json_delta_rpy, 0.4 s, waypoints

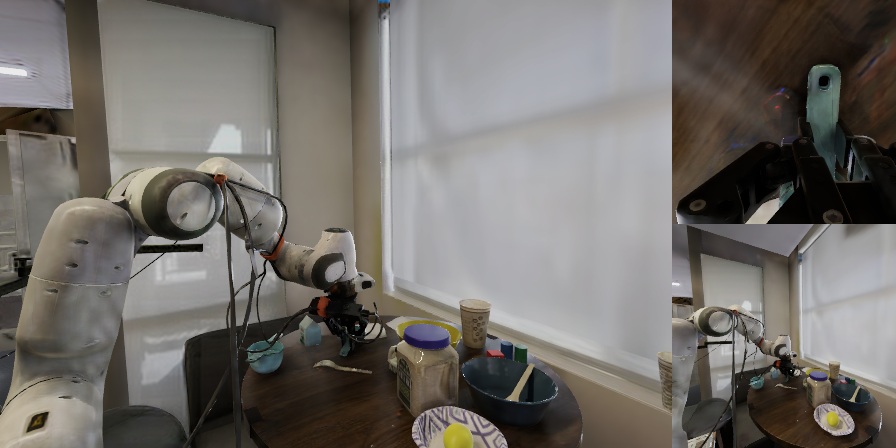R 591 256 20, 16 14 -98, -65 76 0, 21. Camera 165 -555 427, 44 90 -7, 90 -44 -2

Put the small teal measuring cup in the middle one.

{"arm": {"position": {"x": -40.7, "y": -11.1, "z": 83.1}, "rotation": {"roll": -7.1, "pitch": 0.2, "yaw": 17.2}, "grip": 0.00}}
